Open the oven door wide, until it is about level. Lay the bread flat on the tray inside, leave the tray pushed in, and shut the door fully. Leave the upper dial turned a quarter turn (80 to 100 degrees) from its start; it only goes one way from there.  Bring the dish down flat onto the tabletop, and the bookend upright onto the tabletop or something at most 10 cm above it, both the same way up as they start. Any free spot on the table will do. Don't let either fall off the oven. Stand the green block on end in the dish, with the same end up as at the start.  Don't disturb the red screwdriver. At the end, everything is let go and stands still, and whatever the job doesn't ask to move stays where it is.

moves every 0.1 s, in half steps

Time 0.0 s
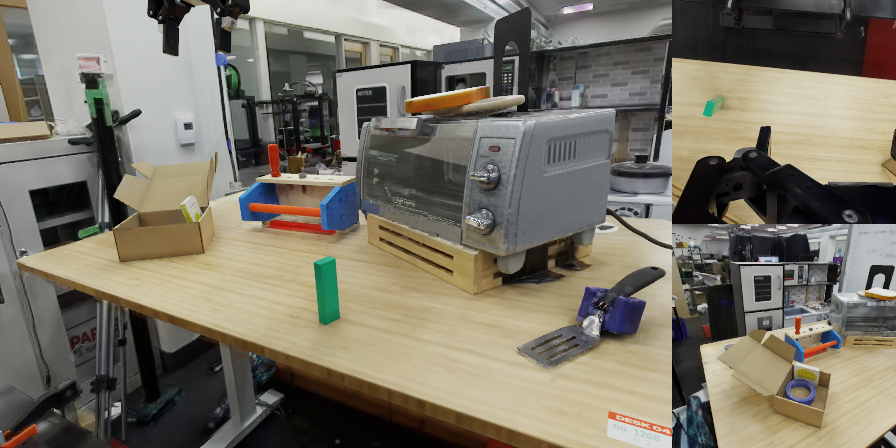C517 R454487396485598488412493547084e400417304

R517504511500492496460
R535508523499484493460
R558512540499474488460
R577514551499466484469
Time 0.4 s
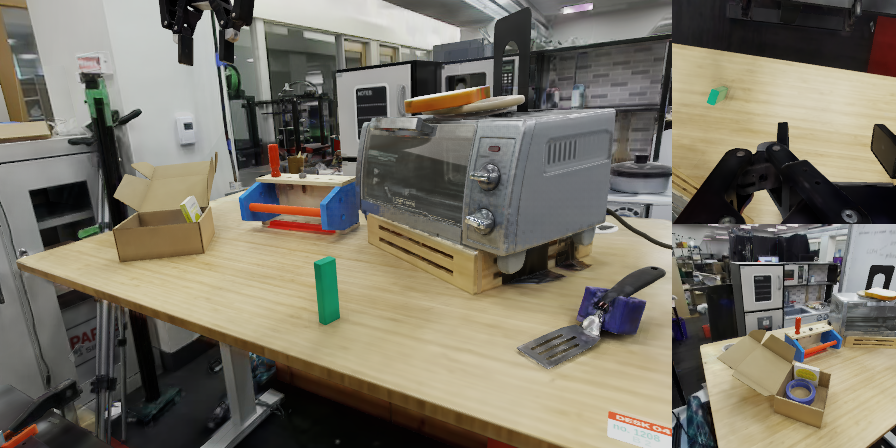C517 R458489399489599488409495541056e401417306

R575510551498468486479
R578510554497466485489
R583508557498464483500
R577506551499466484500
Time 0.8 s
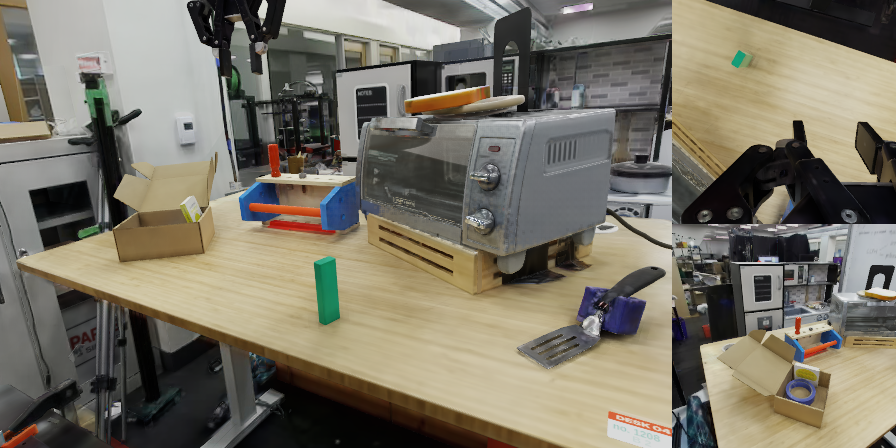C517 R466492405497599487404501528039e405417312

R580506553499464484500
R584506555498462483500
R580504551497466485500
R582506554497466485500
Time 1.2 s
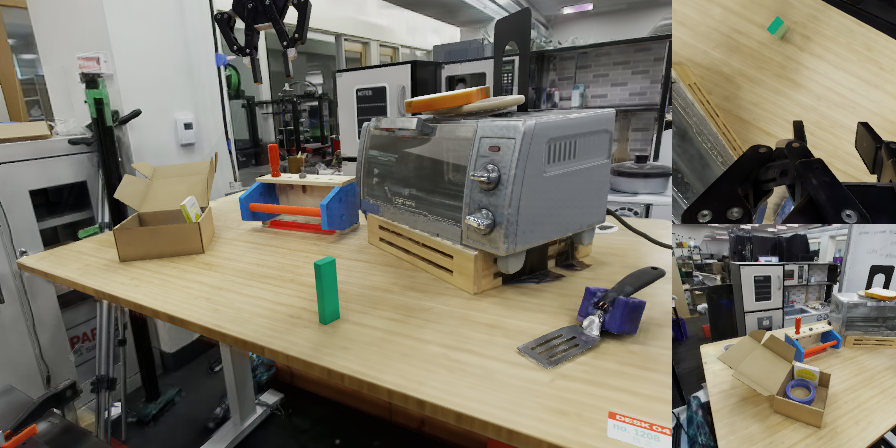C517 R478494412507599487401509510039e409417320

R588506557498464483500
R580504553499466484500
R582506554499466484500
R586506556499464484500
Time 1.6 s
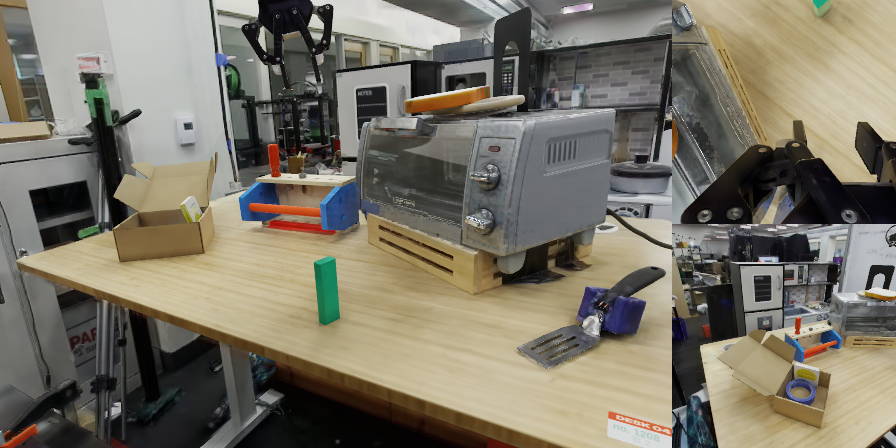C517 R488496420516598490401516494039e413418325

R580504551498466486500
R585506553498466483500
R588506555498464483500
R581504552498466483500
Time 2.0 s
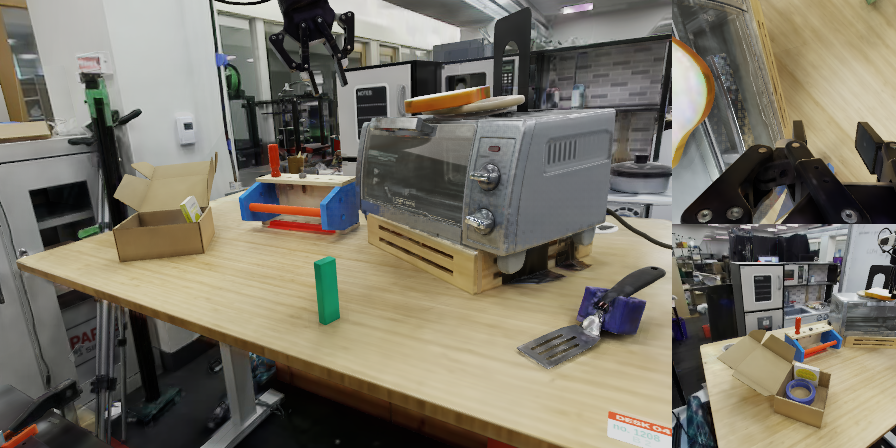C517 R498499427525597493405523478039e416419331

R579504548497468485500
R574502543498472486500
R567500540498474486500
R561500534499478488500
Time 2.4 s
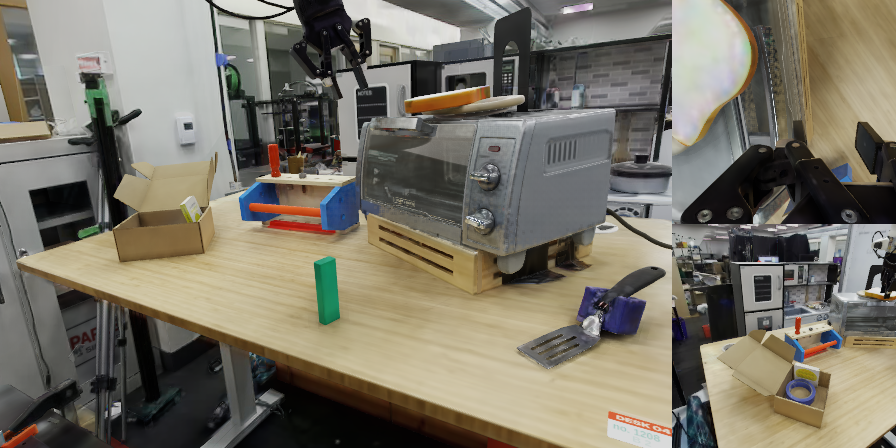C517 R506500433531595497410528466039e419421335

R551498527498482490500
R544496523498484490500
R541494521497486492500
R537494519497488492500
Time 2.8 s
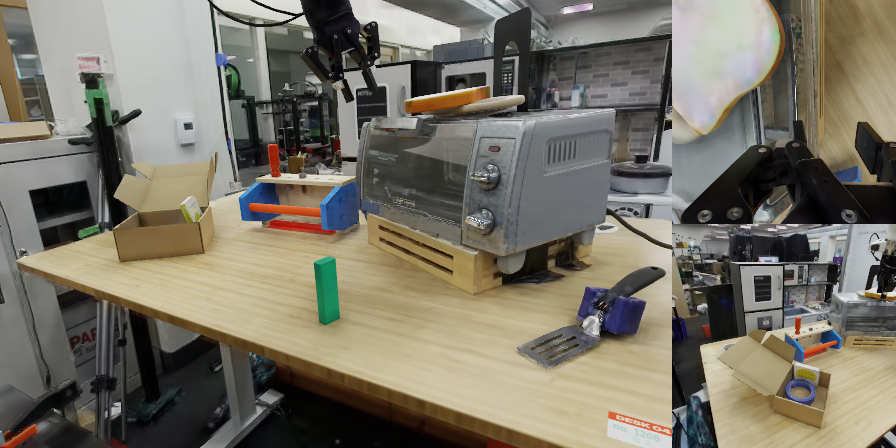C517 R510501435533594499413530461039e421422337

R536494517499488493500
R536494517499490493500
R536494517499490493500
R534494513499492493500
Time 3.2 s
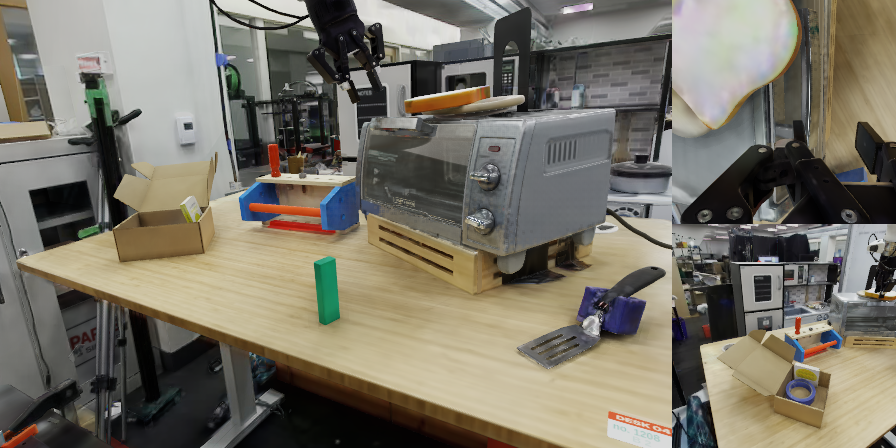C517 R513502437535594500415532457039e422422339

R528492510499492493500
R523492508498494495500
R520490506498496495500
R518490505
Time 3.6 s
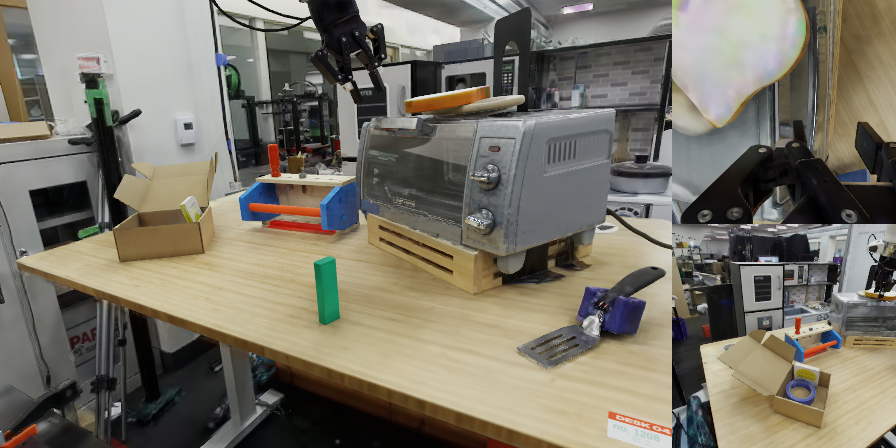C517 R514502438536593501416532456039e422423339

R518492505
R516494504
R512496504
R508498502
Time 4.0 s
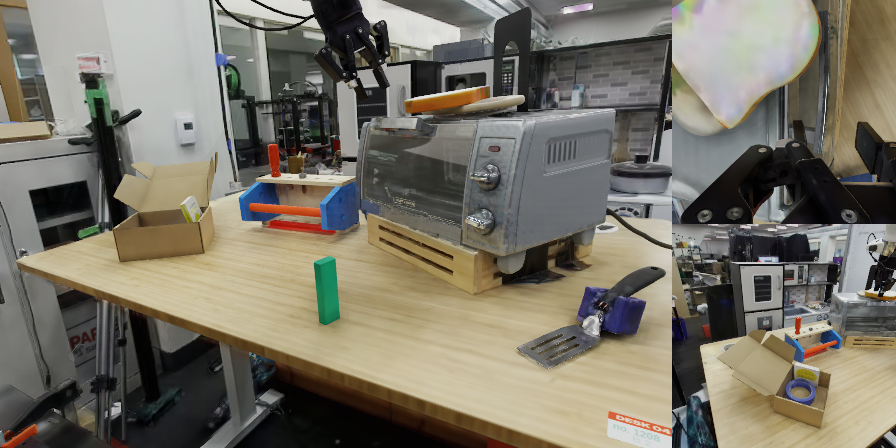C517 R516501438538593501417534455039e423423340

hold
hold
hold
hold
R500518500500500500494
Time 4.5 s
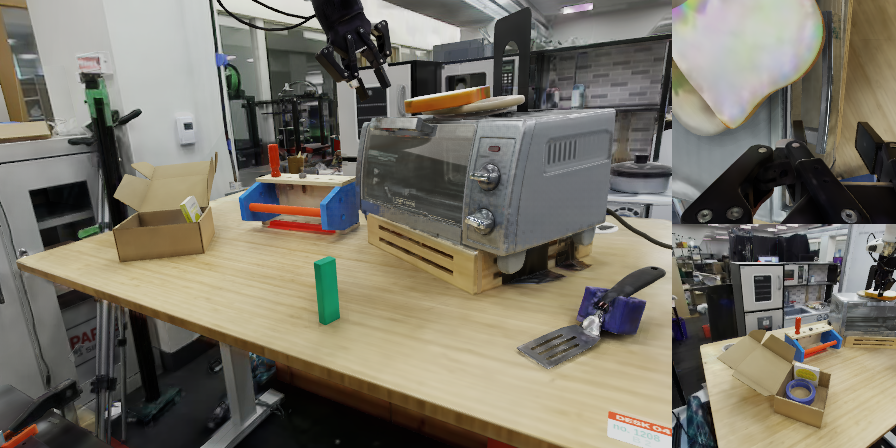C517 R516501438538593501418534455039e423423340

R504536500500500500494
R510554498
R511562497
R507550495
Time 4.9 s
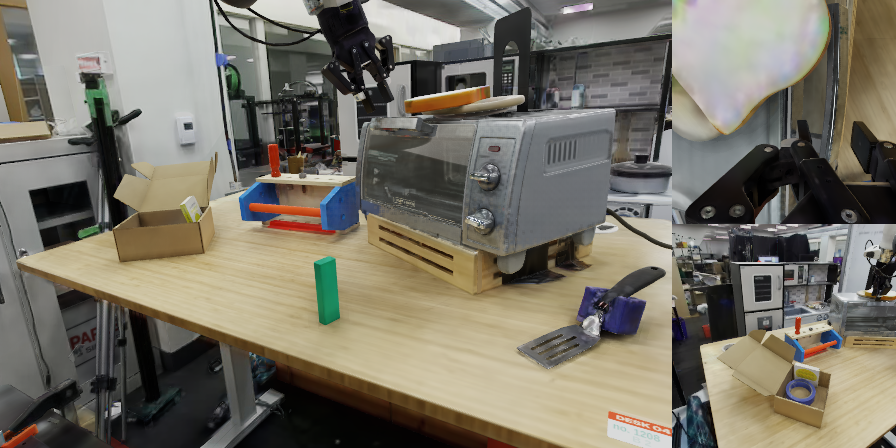C517 R518506439538593501418534454033e425424342

R505542494
R504534493
R504530493
R502524492
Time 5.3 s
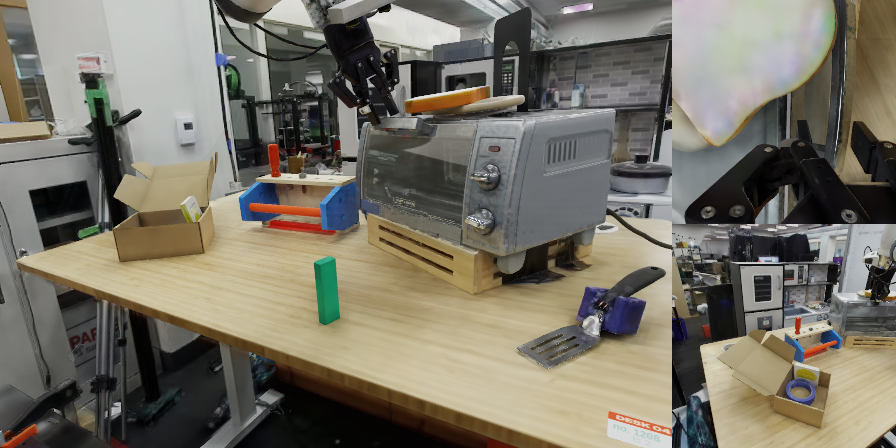C517 R520512439538593500418534453033e426426344

R499522493
R499520493
R501524494
R504530493
R505534494
R505534494
R505534494
R505534494
R505534494
R505534494
R505534494
R505534494
R505534494
R505534494
R505534494
R505534494
R505534494
R505534494
R494536481505502496490
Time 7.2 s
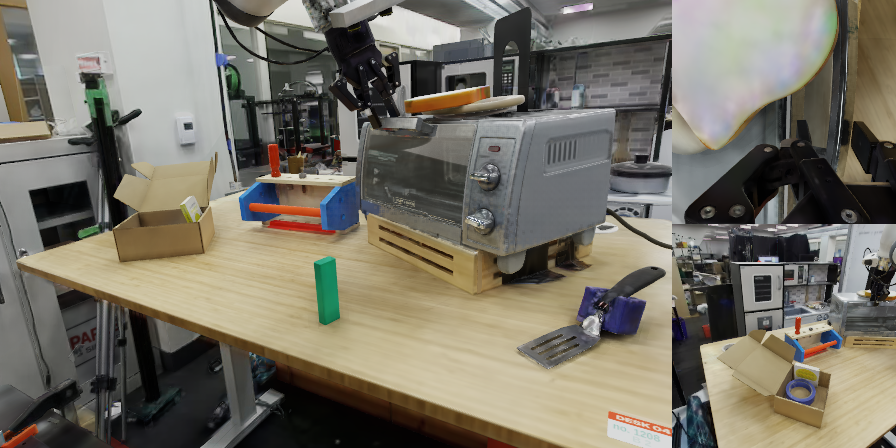C517 R520513439538593501418534453032e427426344

R482538470507502490490
R468540461511502483493
R459542454513504480500
R500500500500500500500
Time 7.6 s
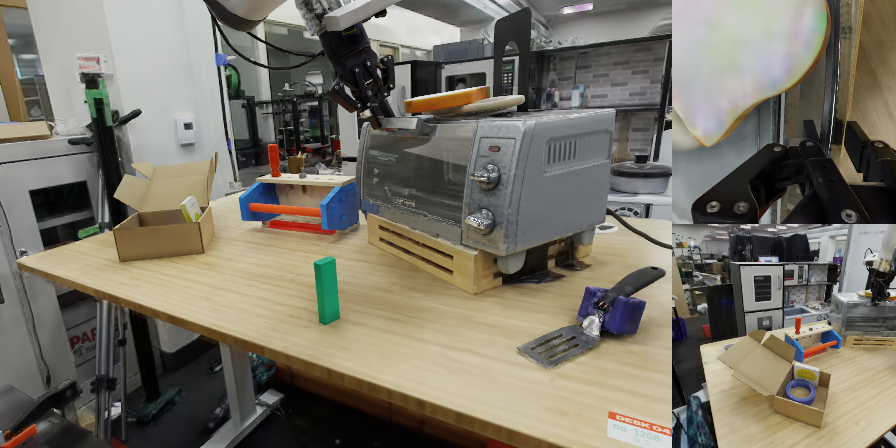C517 R519514439541591502420537453024e425425342

hold
R501494503
R499496502
R499496502
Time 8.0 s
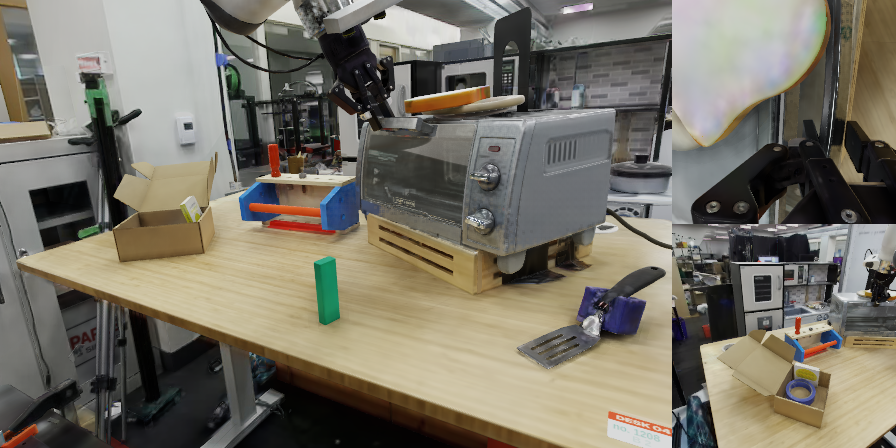C517 R519514439542591502421537452024e425425342

R499496502
R502496496502504505509
R505496491501506507509
R506498488500506509506
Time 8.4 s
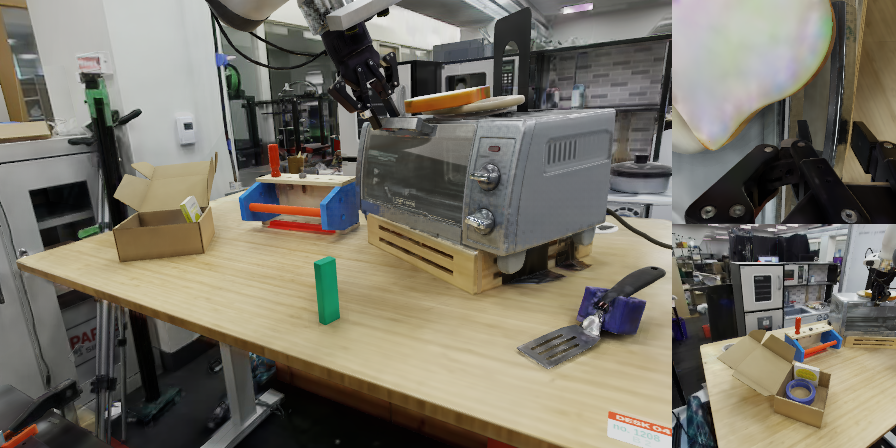C517 R520513439541591502420537453033e426425343

R502504483499508511500
R500512487499506511500
R501520489498504508500
R503524490499502506500
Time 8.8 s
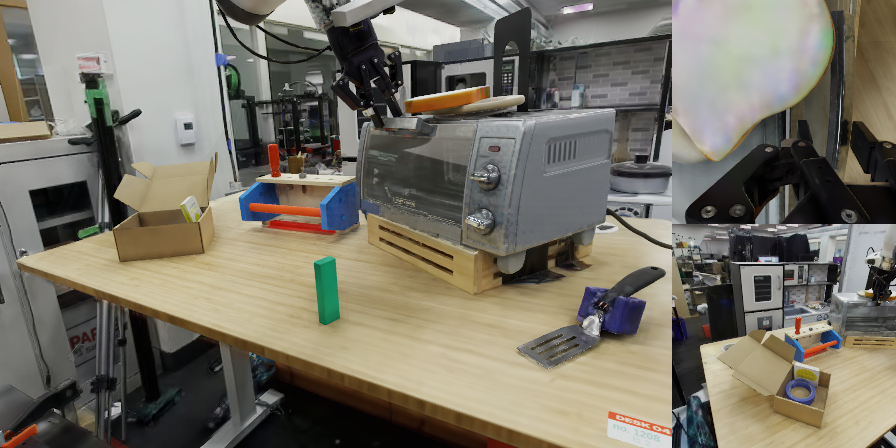C517 R521513437538593502418534455033e426425343

R503524490
R503524490
R503524490
R503522490
R503522490
R503522490
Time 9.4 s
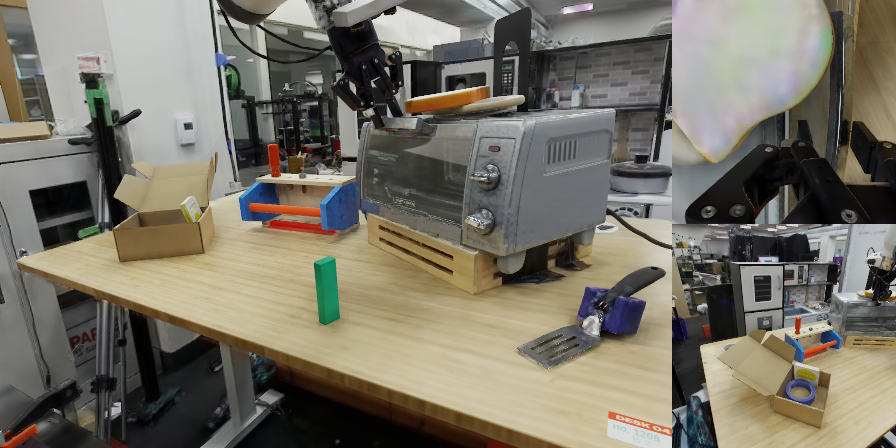C517 R521513437537593502417533455033e427425343

R504522493
R504520493
R498508499
R492490507
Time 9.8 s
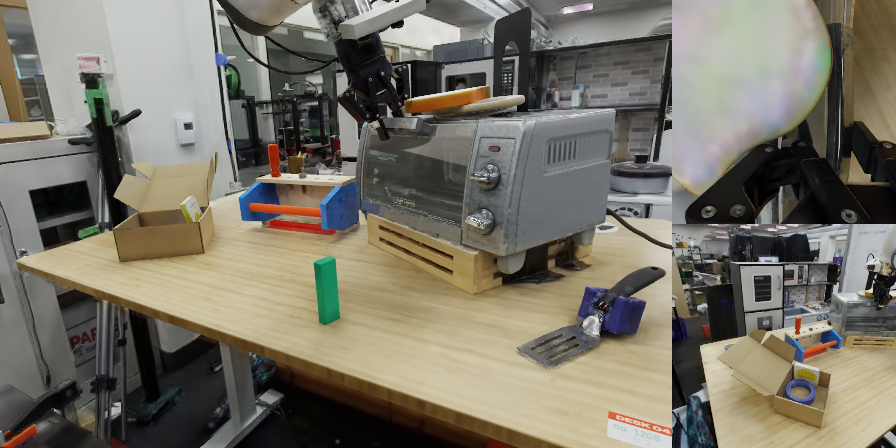C517 R523518435535594499416531455033e428426344

R488480510
R487480507
R487484504
R488488501
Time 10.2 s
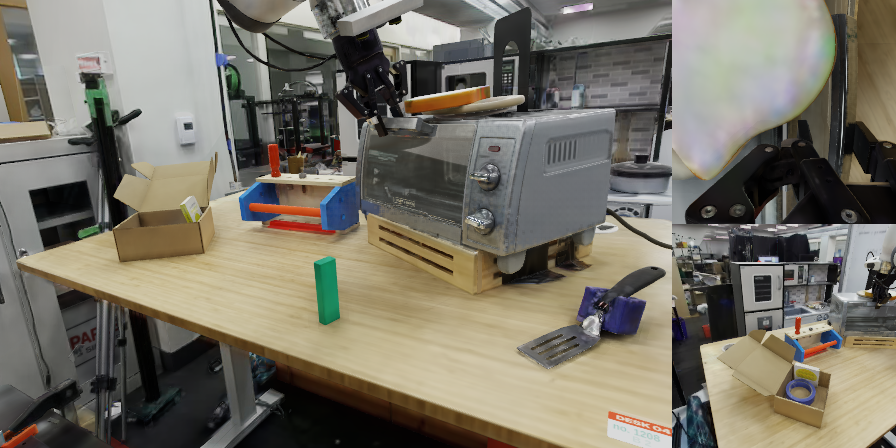C517 R522516437536593501417532455033e428426344

R493494496
R496498495
R497500494
R497502494
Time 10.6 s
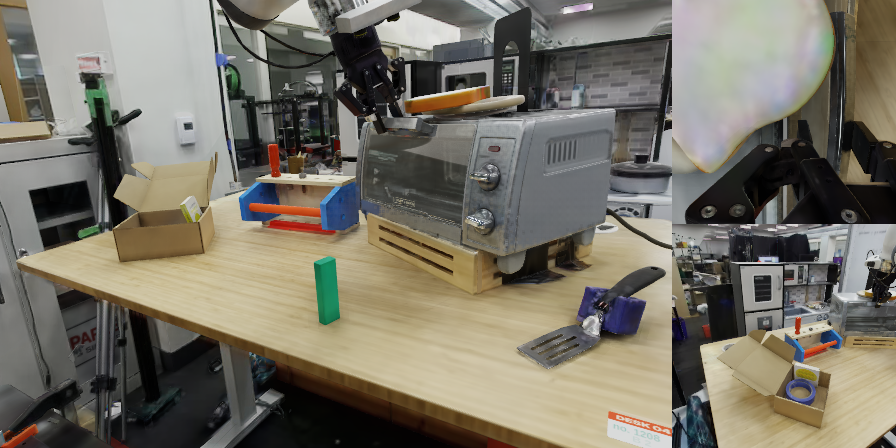C517 R522515437536593501417533455033e427426344

R498504495
R498504495
R498506495
R499504497
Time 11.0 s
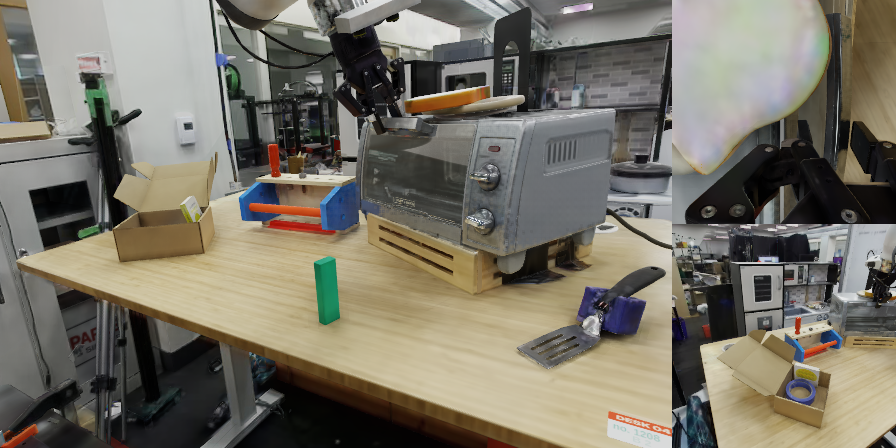C517 R521515436536593501417532455033e427426343

hold
hold
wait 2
R489502492503502495491
R474504484506502489491
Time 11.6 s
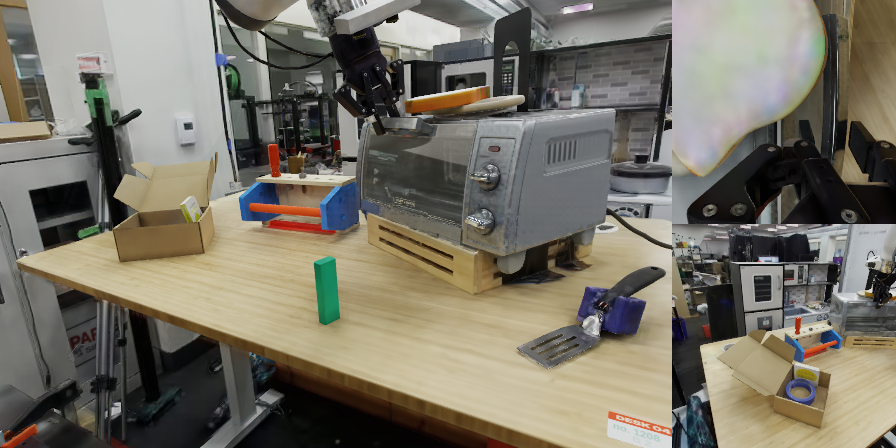C517 R521516436536593501417533456026e426425342

R460506477509502482494
R446510470509500478500
R432516462511500474500
R423522457511500474500
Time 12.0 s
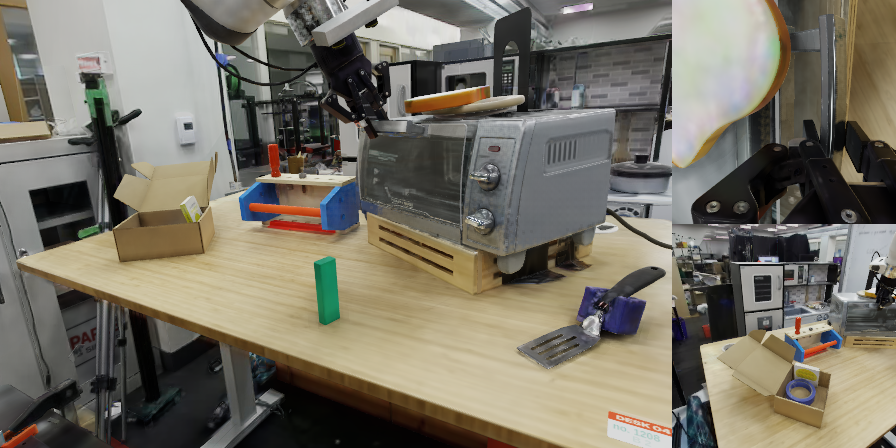C517 R517517434544590505420542457024e423422338

R420532454514500473500
R420536454517500473500
R426542457520498470500
R427546458520498470500
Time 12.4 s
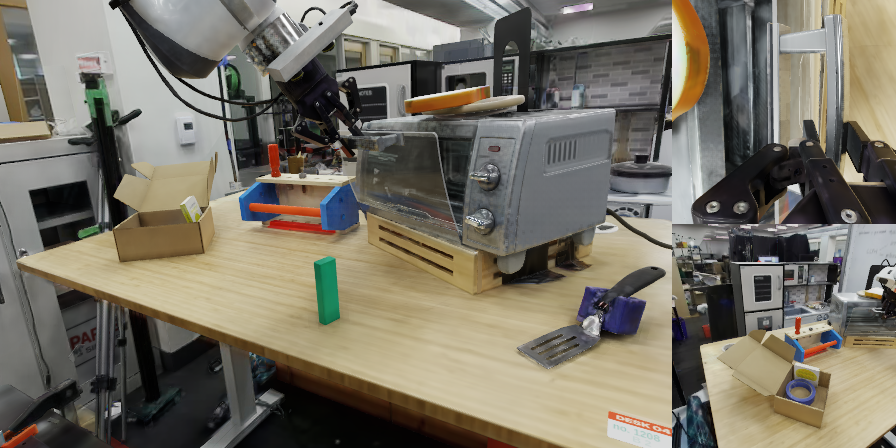C517 R505523427559580511428558461024e417419329

R430554461520498470500
R436558467520498470500
R446560474522498471500
R453562478522498471500
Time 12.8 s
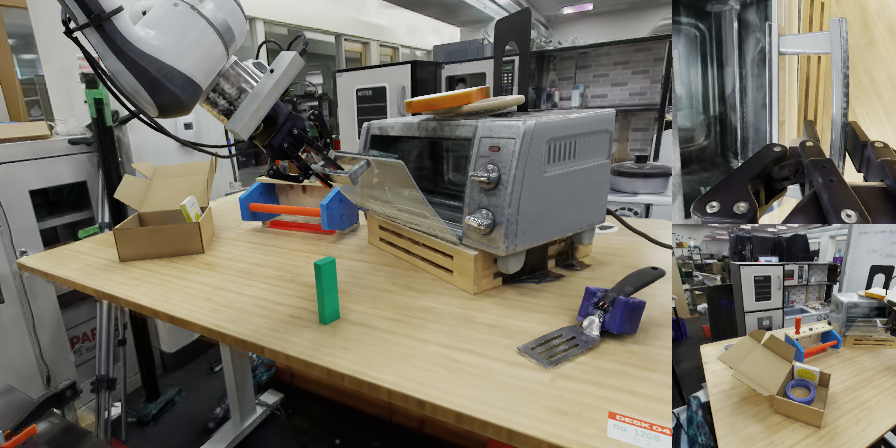C517 R495534421570569518438571466024e414418327

R464562483521500468500
R471564487520500465500
R479568498520500465500
R484570505519498467500
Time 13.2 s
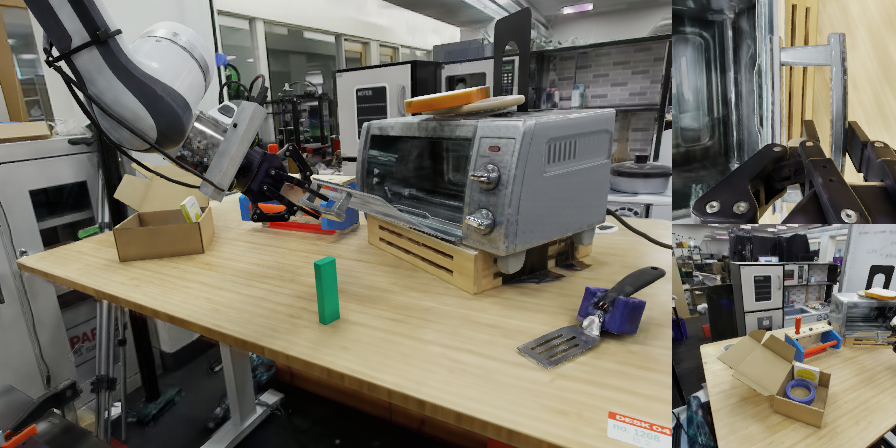C517 R490545415580556522450582473024e414419331

R493550514517498477500
R497546519515498481500
R501538521513496480500
R502530522512496481500
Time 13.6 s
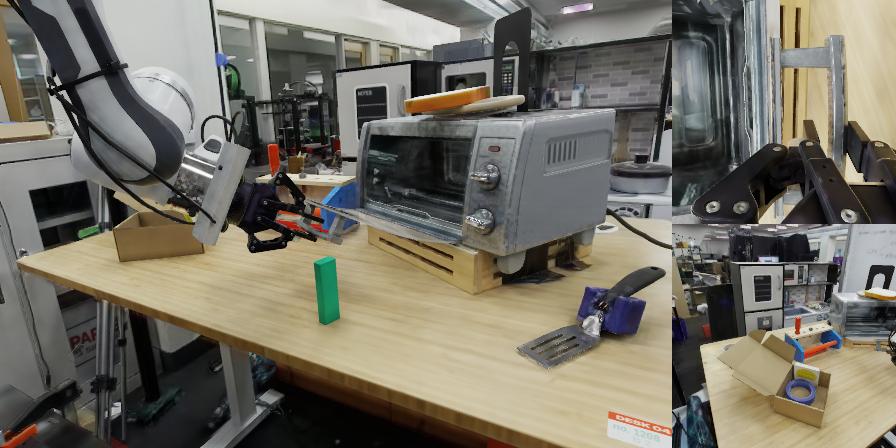C517 R488552414585547525458588478024e417422339

R504530522511496483500
R504530522510496485500
R504526522509496487500
R503520524508496489500
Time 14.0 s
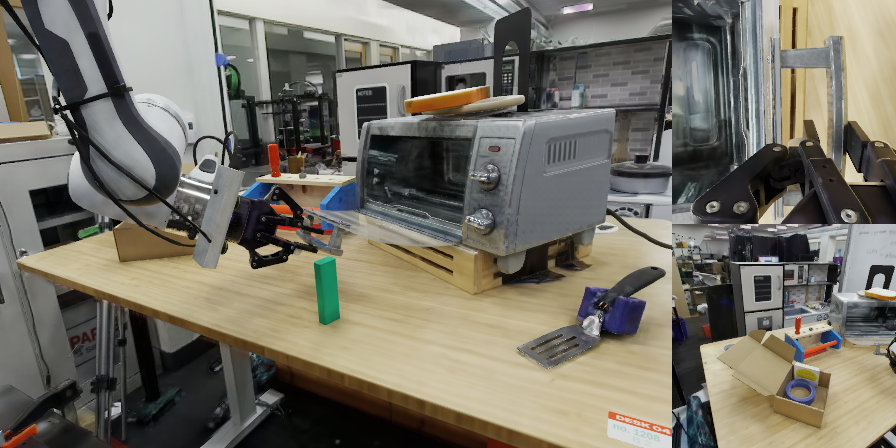C517 R488557414587541526463591481024e419424345

R503518524508494489500
R505518525508494489500
R504518527508494489500
R504520527507496490500
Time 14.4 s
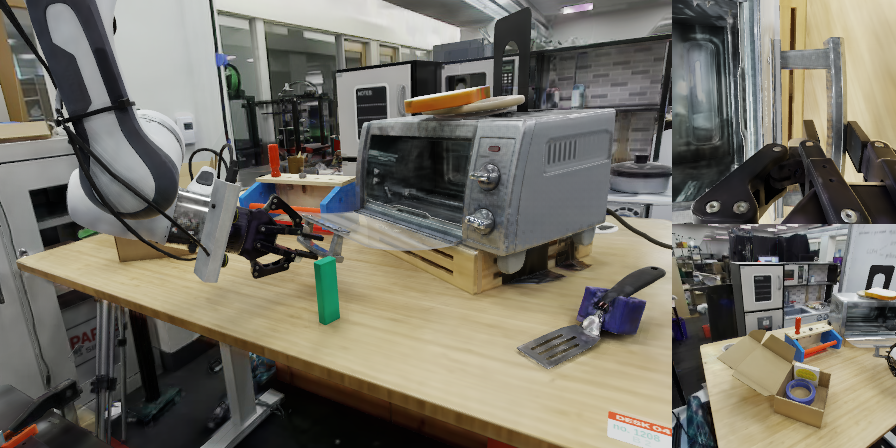C517 R488559414589538527466592482024e420426349

R504514527506496492500
R504510527505496494500
R506504528505494496500
R504502527505494496500
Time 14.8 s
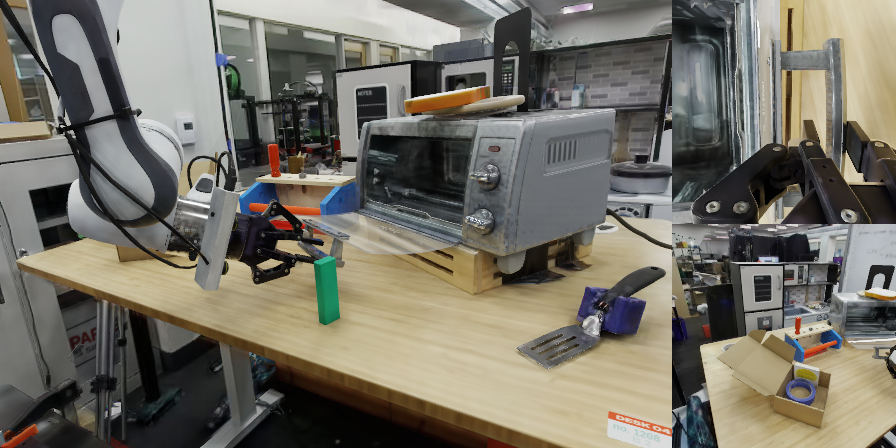C517 R488561413590536526468593483024e420428352

R503500529505494496500
R504500527505494496500
R504498527505494496500
R505496525
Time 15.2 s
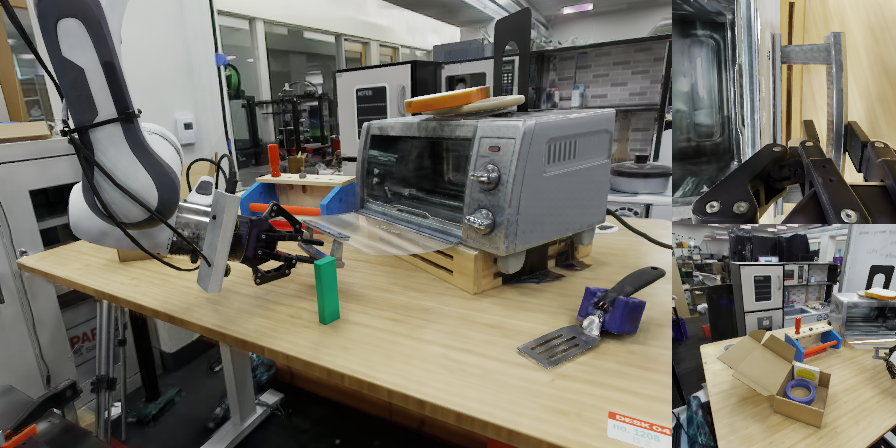C517 R488561414589535528469594483024e421428352

R503496520
R504494513
R503494506
R504496500
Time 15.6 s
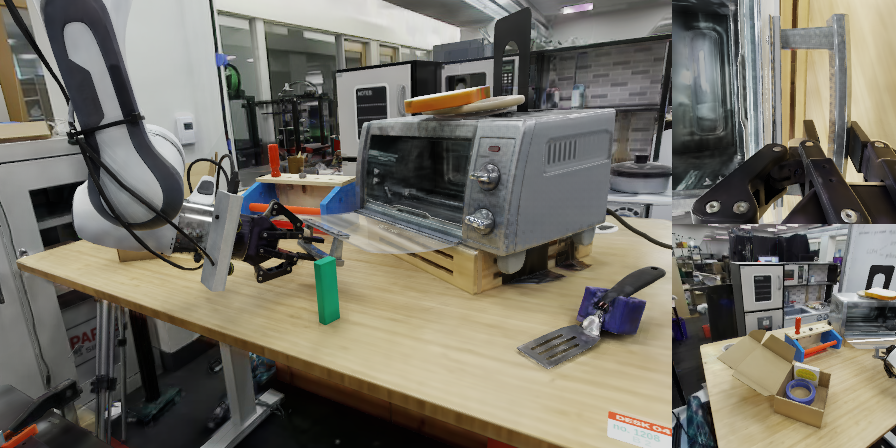C517 R488561417589533530470594484024e421429354

R504498497
R503498495
R503500495
R501500494
R501500494
R501500494
R501500494
R501500494
R501500494
R501506494497502505509
R501514494494502511509
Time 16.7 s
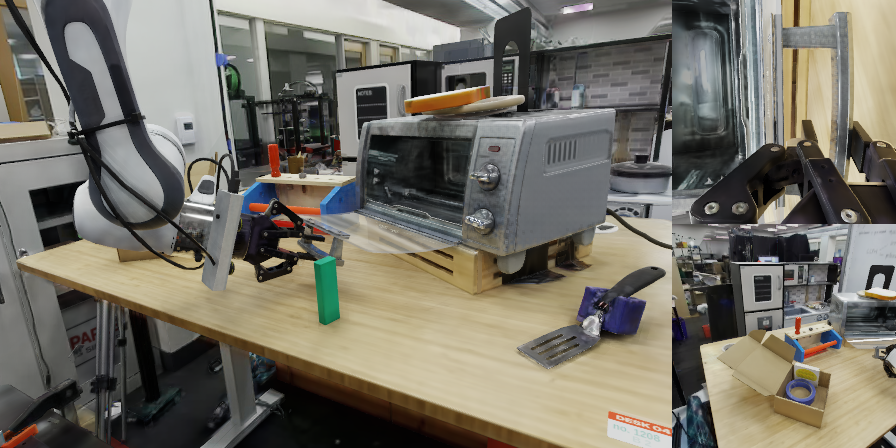C517 R488561418589533530470594484026e421429354

R498520495492502516506
R494528495490500519500
R489528492487500520500
R485528490487500520500
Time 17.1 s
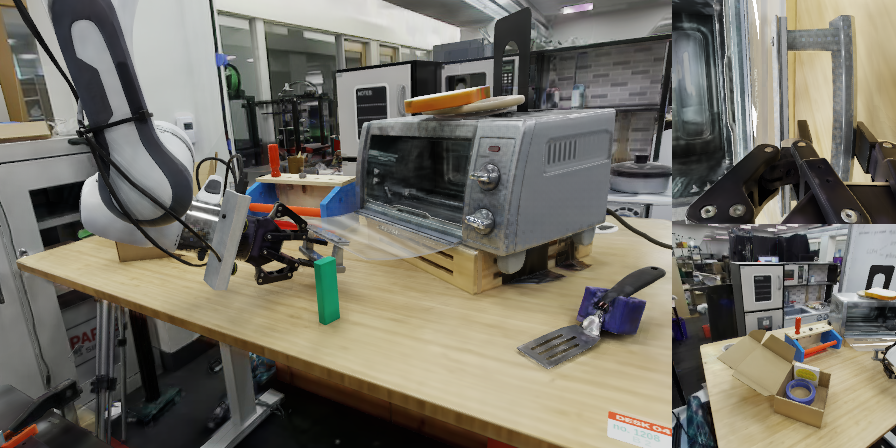C517 R489564417587540529464592482033e422429353

R466520482489500517500
R450512474491500513500
R436504467493500510500
R422496459494502508500
